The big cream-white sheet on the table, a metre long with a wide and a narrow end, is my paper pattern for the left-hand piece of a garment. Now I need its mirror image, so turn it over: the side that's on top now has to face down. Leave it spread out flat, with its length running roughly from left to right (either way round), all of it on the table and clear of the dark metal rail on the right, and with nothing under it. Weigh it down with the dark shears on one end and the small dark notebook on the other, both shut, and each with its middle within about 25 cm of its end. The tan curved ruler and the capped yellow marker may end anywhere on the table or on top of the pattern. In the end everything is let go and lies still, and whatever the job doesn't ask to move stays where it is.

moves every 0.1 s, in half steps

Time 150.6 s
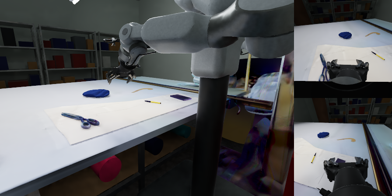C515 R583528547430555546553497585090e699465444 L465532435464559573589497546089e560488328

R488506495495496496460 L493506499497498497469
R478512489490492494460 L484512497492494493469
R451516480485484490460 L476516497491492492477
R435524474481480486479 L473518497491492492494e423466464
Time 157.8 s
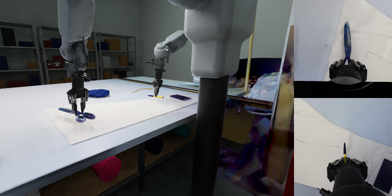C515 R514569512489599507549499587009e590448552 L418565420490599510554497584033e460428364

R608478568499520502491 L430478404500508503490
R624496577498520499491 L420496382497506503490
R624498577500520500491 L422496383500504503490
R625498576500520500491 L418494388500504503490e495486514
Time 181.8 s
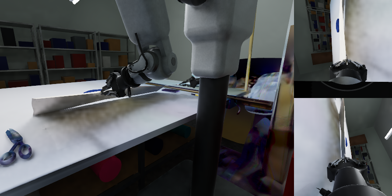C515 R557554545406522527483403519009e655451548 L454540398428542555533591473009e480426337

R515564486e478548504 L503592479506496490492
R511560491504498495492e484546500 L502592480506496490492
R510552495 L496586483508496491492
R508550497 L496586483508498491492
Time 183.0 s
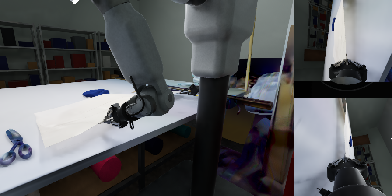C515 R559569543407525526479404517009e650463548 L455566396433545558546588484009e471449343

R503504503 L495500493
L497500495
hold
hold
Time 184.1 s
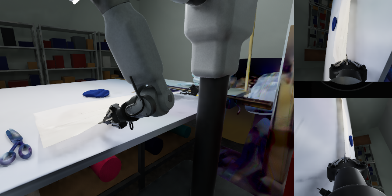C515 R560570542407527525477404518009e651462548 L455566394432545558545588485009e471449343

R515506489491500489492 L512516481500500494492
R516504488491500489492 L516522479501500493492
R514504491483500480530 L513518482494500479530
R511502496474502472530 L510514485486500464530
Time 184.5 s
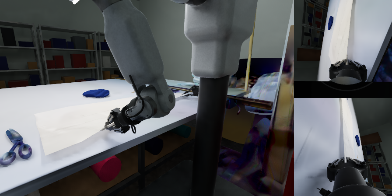C515 R564574538412543520463412528021e657455547 L458571389438556556556581481022e473445342

R503488503470504468525 L502498494486498456525
R500486503467502465508 L508498507487498448507
R492474509470504471500e606458428 L504490511487500454500
R488470514474504475500e593488427 L499486513489500461500
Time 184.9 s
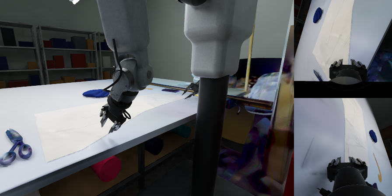C515 R568576535428570506441435547037e672443538 L460571387462580546580554473038e480425336

R485470517485504490500 L498490514497500479500
R483474517 L495492514
R493492505 L505500507
R497498497 L505500507
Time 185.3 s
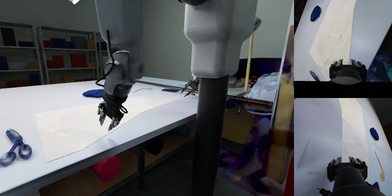C515 R566573537430571505441438551037e678443533 L459570388466582546583550473038e482421335

R497498497 L505500507
L505500507
L503500505
L505500504
hold
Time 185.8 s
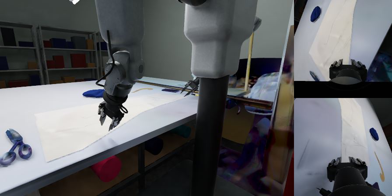C515 R566573537430571505441438551037e678443533 L460570388466582546583550473038e482421335

hold
hold
hold
R500484500498508499500 L500484500500492497500
R500468500494516498500 L500466500501486493500
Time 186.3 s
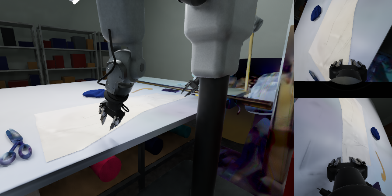C515 R566573536431572505440439552037e679444532 L460569389466582546584548475038e483421335

R494440513487530497500 L481450497501474487500
R492426527483540495500 L468446494500466484500
R483442559484546497540 L427466486502460483520
R481472585483546495540 L395492474503454479520
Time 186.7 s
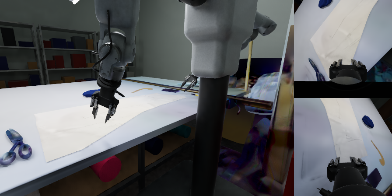C515 R566563540437577513453450573047e691450517 L455561387468587538593536496043e490412333

R482492593485540492540 L367502466502452483515
R482498596487536491523 L364506463500454482500
R483506592485534490511 L367508463502454480500
R485508596486534488500 L361506461500452482500
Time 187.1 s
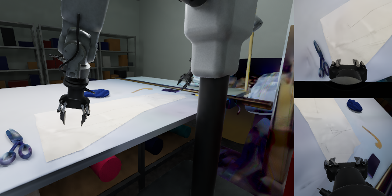C515 R562563558446582519476463590088e679443532 L432563381471591529593520529058e487418332

R485510599486536488500 L364508458500452482500e459552517
R484510600484538488500 L364508461500450482500e453562523
R484512606482540487500 L365512451499454480500
R483512613482544487500 L364512455500456482500
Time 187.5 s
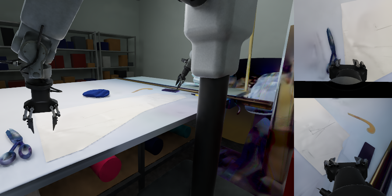C515 R559565580461590521505480598088e659434546 L405566374481596520579503561058e477434337

R479512618482546487500 L381516459499456486500
R478512619481546486500 L401518467501458487500
R475514625481546488500 L443524477499474492500
R476518631482546490500 L462524483501488498500
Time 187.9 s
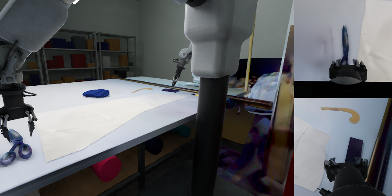C515 R556568601474595518534492594088e641434553 L390571371485598516564498577058e471449344

R483526605484542488500e364512524 L486514488
R485532580484538488500e366518516 L494504492
R492536549492520491500 L497498495
R494538532501506496500 L498498496
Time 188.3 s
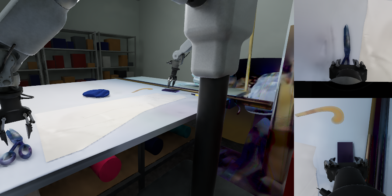C515 R553573618483598513556499583088e619438557 L388573370485597516563497578058e470451345

R502528507 L498498496
R503510503e480500498
Re486492498
R502498504
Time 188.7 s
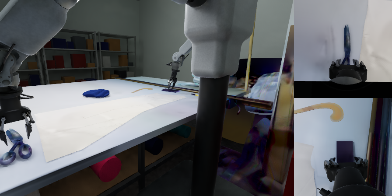C515 R554577618484598513556498583088e615439557 L388572369485597516563497578058e470451345

R497498503
hold
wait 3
R501502498 L500502497
R503502500 L500504494497498500500
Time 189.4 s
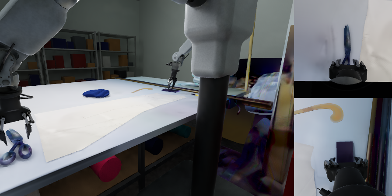C515 R554577619484598513556498583088e614439557 L388572369485598516562497578058e470451345

R503508500 L500510497
R503514500e470496498 L502516501
R501518498e463496497 L502522504
R504516501 L503524500
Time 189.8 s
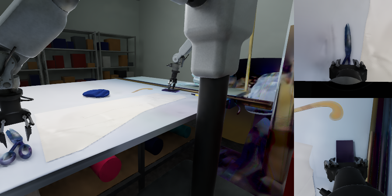C515 R554579618484598513557499582088e611439557 L388575369484598515562498578058e469453346

R497508503498498499460 L501516498500502500460
R500506500497500500460 L501508498500502500460
R502502501500500500460 L501502498500500500460
R503502500500500500460 L503504500500500500468
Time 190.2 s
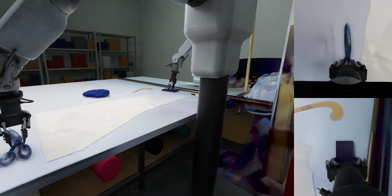C515 R554580619484598512556499583080e609439556 L388576369484598516562497578034e469453346

R503502500500500500460 L503504500500500500468
L503504500498500499468
hold
hold
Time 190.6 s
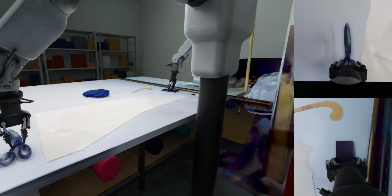C515 R554580619484598512556499583080e610439556 L388576369485598515562498578034e469453346

hold
hold
R501484498 L502486501
R501464498 L502472501499502502490
R492434482500502500490 L504448511
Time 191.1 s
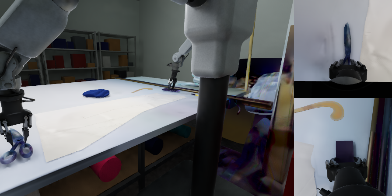C515 R554576617485598511557499582080e611436556 L389574368485598514563498578034e470451345

R479414466502504501490e514414491 L501428520500502506490
R457436422500504503490e501416487 L508438539502502507490
R447464397 L518458553500502506490
R436488369497500500490 L531476567
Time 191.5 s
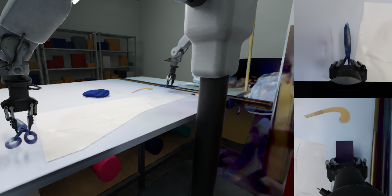C515 R548567602485598513560499580080e612423554 L392565375482598513563501578034e473443341

R436492369 L533480574502504504490
R435492371499500502490 L539488574
R437494372500502500490e457472489 L543492575
R438498371e451482489 L545494579500506497490
